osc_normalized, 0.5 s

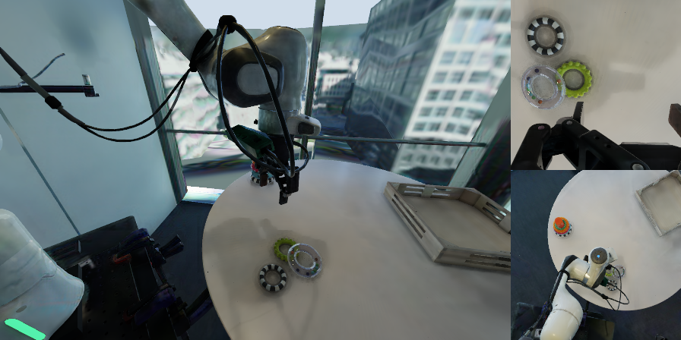R 500 -149 138, -5 0 -100, 17 99 -1, 87. Camera 212 -430 424, 56 68 -47, 77 -64 -1

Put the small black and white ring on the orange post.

[-0.192, -0.245, -0.193, 0.001, -0.008, -0.001, -0.99]
